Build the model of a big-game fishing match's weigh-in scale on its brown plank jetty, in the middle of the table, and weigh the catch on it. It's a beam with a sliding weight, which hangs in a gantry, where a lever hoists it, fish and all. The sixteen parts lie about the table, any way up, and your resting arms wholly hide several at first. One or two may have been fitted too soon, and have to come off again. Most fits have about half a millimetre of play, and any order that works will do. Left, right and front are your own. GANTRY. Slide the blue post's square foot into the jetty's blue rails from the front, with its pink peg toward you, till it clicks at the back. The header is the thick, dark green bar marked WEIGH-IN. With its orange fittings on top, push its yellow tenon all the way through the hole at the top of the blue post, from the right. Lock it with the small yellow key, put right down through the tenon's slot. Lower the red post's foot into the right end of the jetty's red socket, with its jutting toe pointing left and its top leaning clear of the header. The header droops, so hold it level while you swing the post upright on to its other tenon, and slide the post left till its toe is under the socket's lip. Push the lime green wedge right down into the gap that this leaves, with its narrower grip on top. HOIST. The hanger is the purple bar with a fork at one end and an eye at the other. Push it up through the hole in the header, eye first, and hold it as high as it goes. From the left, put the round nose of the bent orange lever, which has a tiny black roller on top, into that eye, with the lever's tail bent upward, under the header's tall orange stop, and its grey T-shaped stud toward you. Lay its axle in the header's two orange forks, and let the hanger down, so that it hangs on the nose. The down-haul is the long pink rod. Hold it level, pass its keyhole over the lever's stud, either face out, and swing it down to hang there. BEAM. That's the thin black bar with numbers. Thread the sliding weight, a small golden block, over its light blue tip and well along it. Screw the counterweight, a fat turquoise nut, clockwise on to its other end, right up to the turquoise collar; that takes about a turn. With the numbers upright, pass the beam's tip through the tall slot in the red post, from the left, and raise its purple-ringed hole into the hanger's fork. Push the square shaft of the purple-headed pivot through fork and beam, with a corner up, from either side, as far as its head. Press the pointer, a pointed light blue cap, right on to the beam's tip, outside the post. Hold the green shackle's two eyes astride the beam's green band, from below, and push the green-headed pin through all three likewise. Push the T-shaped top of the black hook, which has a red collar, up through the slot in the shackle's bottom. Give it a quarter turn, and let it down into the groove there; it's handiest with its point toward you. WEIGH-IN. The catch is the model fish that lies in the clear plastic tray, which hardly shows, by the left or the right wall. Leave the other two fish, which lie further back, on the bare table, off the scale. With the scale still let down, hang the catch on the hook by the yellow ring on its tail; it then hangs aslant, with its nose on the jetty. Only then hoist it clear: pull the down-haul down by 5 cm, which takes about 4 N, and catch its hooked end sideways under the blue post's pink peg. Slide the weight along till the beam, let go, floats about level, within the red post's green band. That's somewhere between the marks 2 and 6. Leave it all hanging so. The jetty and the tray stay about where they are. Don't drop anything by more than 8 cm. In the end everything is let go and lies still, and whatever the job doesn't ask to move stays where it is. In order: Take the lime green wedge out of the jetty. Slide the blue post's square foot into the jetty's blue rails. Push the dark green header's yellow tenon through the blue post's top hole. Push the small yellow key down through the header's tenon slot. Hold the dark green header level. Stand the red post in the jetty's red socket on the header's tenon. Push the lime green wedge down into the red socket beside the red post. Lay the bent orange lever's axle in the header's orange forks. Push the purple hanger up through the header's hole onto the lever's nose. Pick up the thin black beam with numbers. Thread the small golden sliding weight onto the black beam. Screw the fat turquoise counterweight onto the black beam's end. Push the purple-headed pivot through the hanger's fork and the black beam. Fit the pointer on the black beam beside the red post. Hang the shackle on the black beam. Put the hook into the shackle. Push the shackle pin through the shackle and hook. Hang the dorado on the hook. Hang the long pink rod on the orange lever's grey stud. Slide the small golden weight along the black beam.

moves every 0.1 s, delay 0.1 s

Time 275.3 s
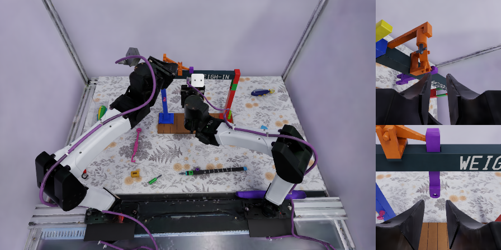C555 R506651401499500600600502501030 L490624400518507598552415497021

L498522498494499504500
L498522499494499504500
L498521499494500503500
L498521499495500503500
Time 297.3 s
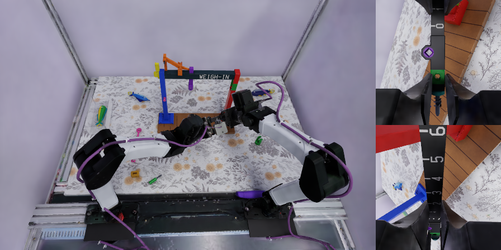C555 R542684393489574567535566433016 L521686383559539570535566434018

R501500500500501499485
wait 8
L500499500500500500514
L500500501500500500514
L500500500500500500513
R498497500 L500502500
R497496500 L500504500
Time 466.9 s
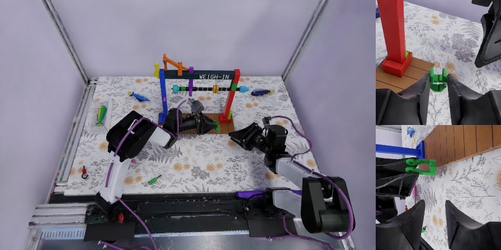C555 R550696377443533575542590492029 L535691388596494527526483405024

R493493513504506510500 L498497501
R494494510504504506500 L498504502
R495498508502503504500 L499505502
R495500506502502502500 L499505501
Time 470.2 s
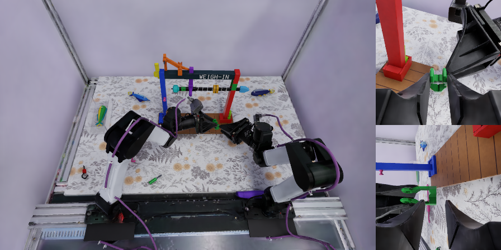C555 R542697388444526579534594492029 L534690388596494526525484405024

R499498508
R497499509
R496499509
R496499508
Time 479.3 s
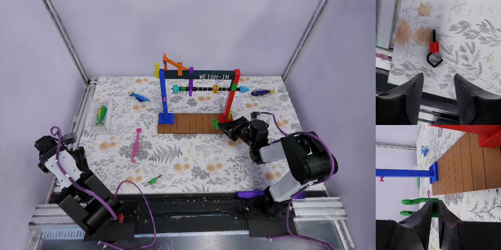C555 R540697391446525580534594493010 L396708337485590541594501533042

L496509502
L497509502
L499507501
L501506499
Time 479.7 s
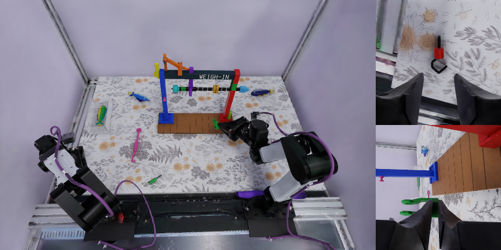C555 R540697391446525580534594493010 L394710339484590541594502534042

L503504498
L503504497
L504504497
L504504497
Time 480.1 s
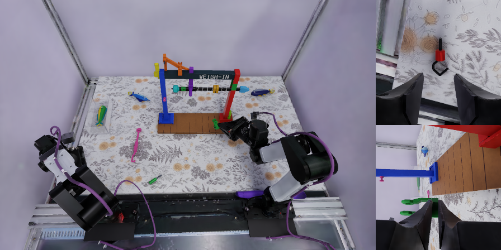C555 R540697391446525580534594493010 L393710339484590541594502534042

L504504497
L504503497
L503502498
L503501498
L503501499
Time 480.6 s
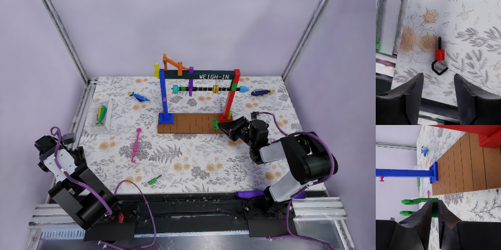C555 R540697391446525580534594493010 L394711338484590540594501534042

L503501499
L503501499
L502500500
hold
hold
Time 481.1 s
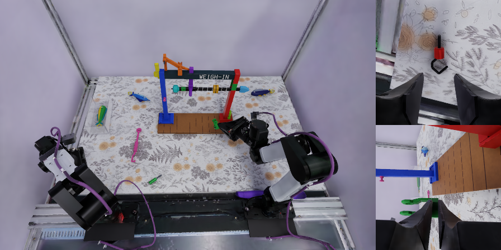C555 R540697391446525580534594493010 L394711338485590540594501533042

hold
hold
hold
L499505504
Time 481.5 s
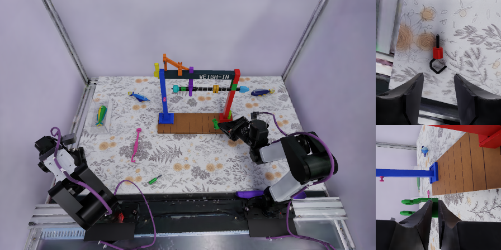C555 R540697391446525580534594493010 L395711338486591540594500533042

L497511507
L497511507
L496512509
L495509511502499503500
L494509513502499504500
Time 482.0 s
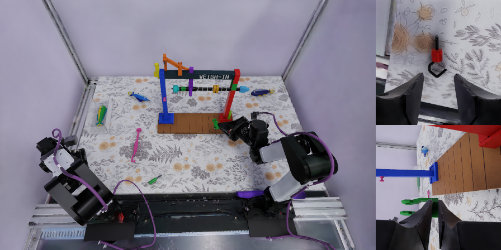C555 R540697391446525580534594493010 L394715338488591539594499533042

L494506511502499503500
L493505510502499504500
L492505508502498504500
L494507508501498503500
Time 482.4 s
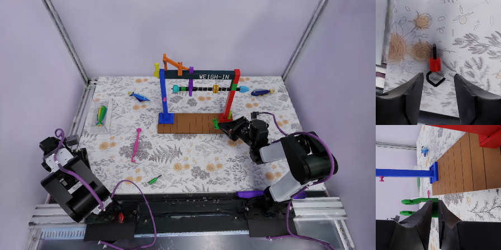C555 R540697391446525580534594493010 L394718340488591540595499532042

L494508508501498503500
L494506508501498503500
L494503507501498504500
L494501506501498504500
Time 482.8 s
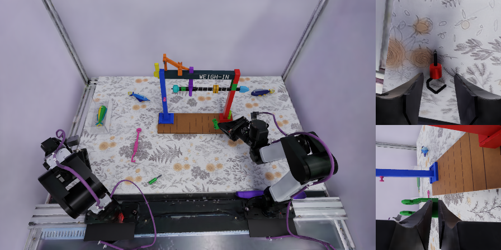C555 R540697391446525580534594493010 L394720341489591539595498532042

L494500505501498504500
L495500503500498503500
L495500502500498503500
L496500502500498503500
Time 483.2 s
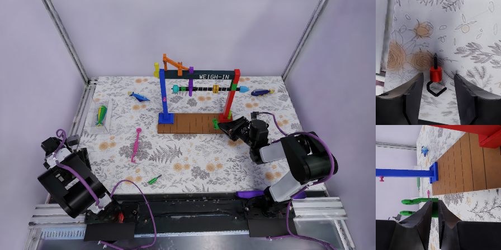C555 R540697391446525580534594493010 L394720342488591540595498532042

L496500502500498503500
L497500501
L497500501
hold
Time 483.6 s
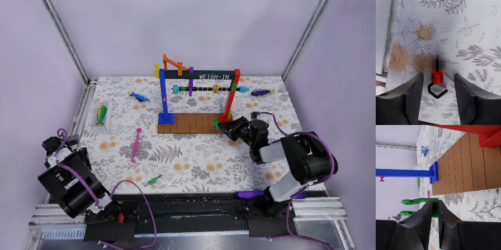C555 R540697391446525580534594493010 L393720342485591540594501534042

hold
hold
L501500500500501500460
L501500500500501500460
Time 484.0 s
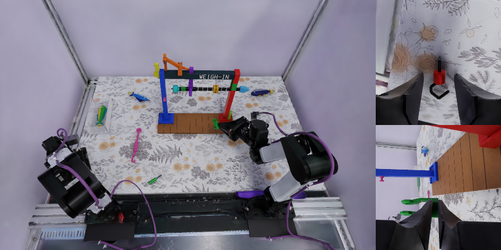C555 R540697391446525580534594493010 L392720342484590540594501534029

L501500500500501500472
L501500500500501500487
L501500499500501500487
L501500500500501500487
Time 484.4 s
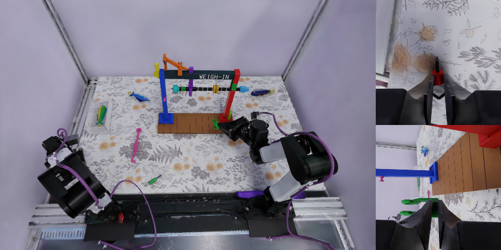C555 R540697391446525580534594493010 L392720342484590540594501534015

L501500499
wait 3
R490488501499496501492 L501485504502501500490
R480475503497492503492 L502470508503501500490
R473462502496490504492 L505465520508503501490
R467453500496488505492 L505463534513505502490
R467458494493487505492 L507469541516505501490
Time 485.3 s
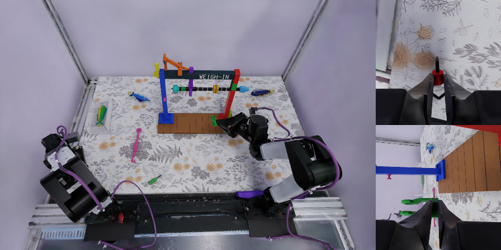C555 R535687392441523577532595496010 L393714345484588544595503530014

R476476492491490504492 L507478534513503499490
R479479488490490504492 L506475538516503499490
R479476484491490504492 L505470543519504500490
R476464482492488505492 L508465549522505500490
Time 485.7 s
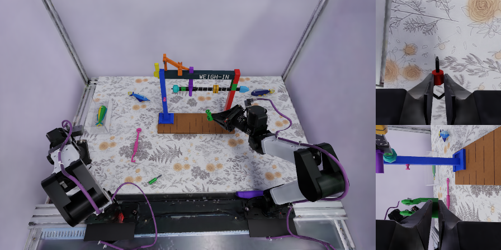C555 R529680390434526570530595492010 L398712352488585551597499525014

R479463486495490505492 L505466544520504501490
R480463486496490505492 L507464544521504500490
R479467484495489505492 L509462544521505500490
R476463482495487505492 L513459547522506499490
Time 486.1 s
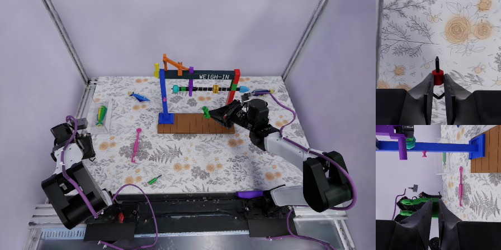C555 R524669386427525564527596494010 L401708360491578562598496519014

R479465485496489505492 L511462541520505499490
R479462485498488506492 L513459540520506498490
R478462483498487506492 L515457539521506498490
R475458482498485507492 L519453541522507498490
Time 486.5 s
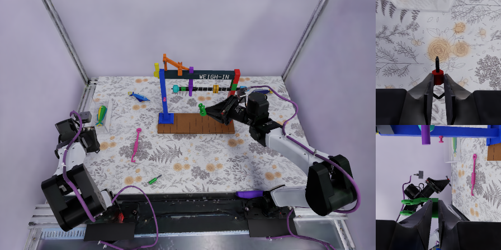C555 R519659382420522556524597495010 L406704368497571570599492513014

R478462485499487506492 L516457537520507498490
R477455479500483508492 L524450539523509496490
R474449472500480509492 L531444542525511495490
R471438463501475510492 L542435543528514494490
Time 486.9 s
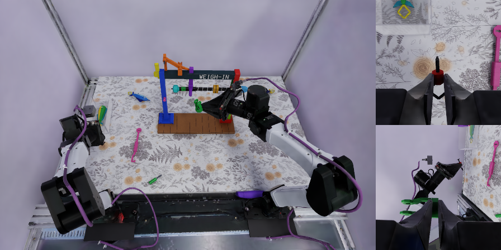C555 R513647377412516545517598500010 L412698375504561579599489503014

R478451471501480508492 L533443535524512495490
R480453468500479507492 L534440533525512494490
R483456464498478506492 L537437529525513492490
R481445455499474507492 L548431528526516491490
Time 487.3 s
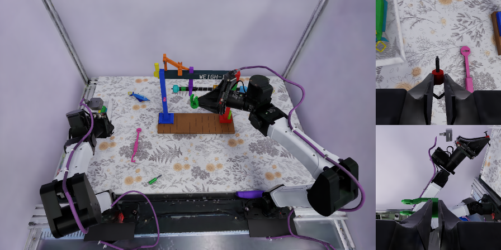C555 R507630368404506528509599507010 L423689383517547587598485489014

R486457465499479505492 L539439522522514493490
R490459462499478504492 L539436517523514493490
R492462460498477503492 L542434514523515492490
R494455451499473503492 L551430508524519490490
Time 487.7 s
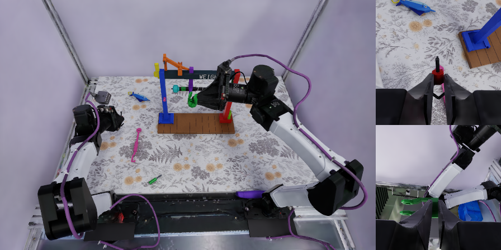C555 R505615356400499508500599512010 L435679387532533589595482473014

R496465461499479502492 L541439506521516492490
R499465459500478501492 L540437503521516491490
R492483471497480499492 L537439499520514492490
R484490476497479499492 L541438495520516491490
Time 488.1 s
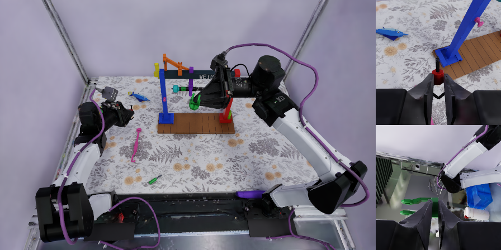C555 R505603343401495487493598516010 L448670388547519586588480456014

R479500484496480498492 L541438492519517492490
R477508495496484497492 L537439489519516492490
R478509499497488498492 L536441487518516492490
R481508500499490499492 L535443485517516492490
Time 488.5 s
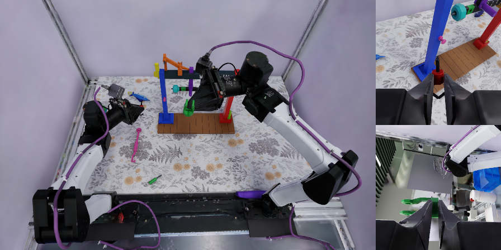C555 R498605340404497471493599511010 L460661385561506579578481441014

R487503499500493500492 L536443481517517491490
R492499500500495501492 L534443478517517491490
R496496500501497501492 L532444477517517492490
R497495499 L531444473516517492490
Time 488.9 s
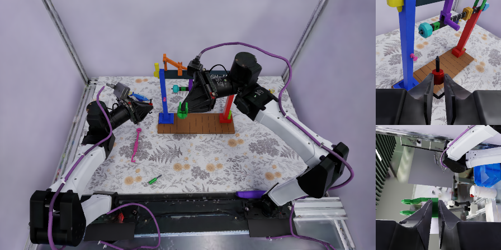C555 R496607340406497467493599511010 L470653380573495568566483427014

R497496500 L530445470516517492490
R496496500 L528447469515517492490
R496497501 L527448466515517492490
R497500501 L525450464515517492490
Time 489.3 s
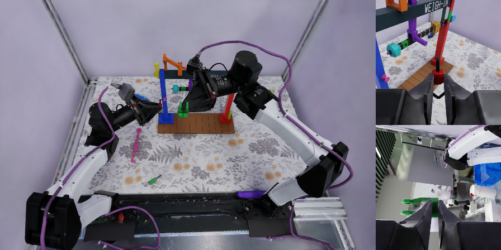C555 R495606339406496465492599512010 L480645372583486554552487416014

R498502501 L523452465514516492490
L521453462514517492490
L519454460514517492490
L517456461513517493490
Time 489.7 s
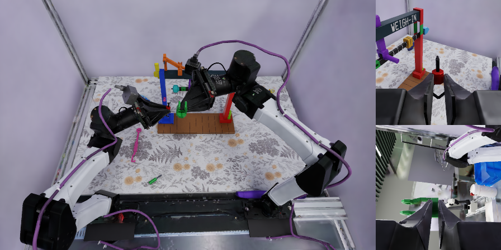C555 R495606339406497465492599511010 L487638363590478538537492407014

L515457457514517493490
L513458455513517493490
L511461456513516493490
L509463457512516493490
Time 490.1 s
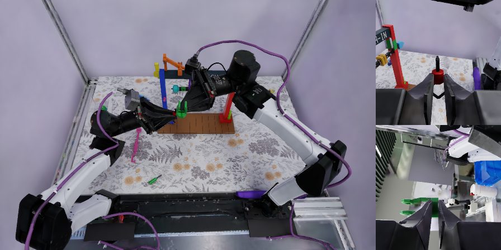C555 R495606339406497465492599511010 L493631351594471519519500402014

L506466462511514494490
L504469466509513494490
L502471470508511495490
L501473477507508495490
